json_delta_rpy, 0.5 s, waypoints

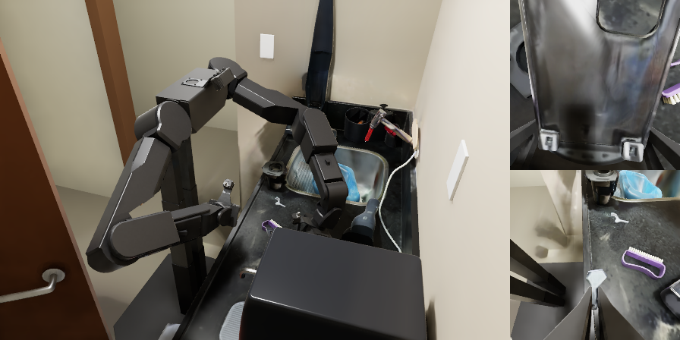R 279 -117 139, 2 82 -58, 100 -3 -1, 6. L 521 -88 46, -40 -27 -88, -56 83 0, 99. Base. Camera 687 -985 959, -29 77 -56, 94 35 0

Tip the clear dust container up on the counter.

{"right": {"position": {"x": 0.1, "y": 0.0, "z": 0.0}, "rotation": {"roll": 0.0, "pitch": 0.0, "yaw": -0.1}, "grip": 0.02}, "left": {"position": {"x": -3.5, "y": -2.2, "z": 0.2}, "rotation": {"roll": -0.2, "pitch": 0.2, "yaw": -0.2}, "grip": 1.00}}
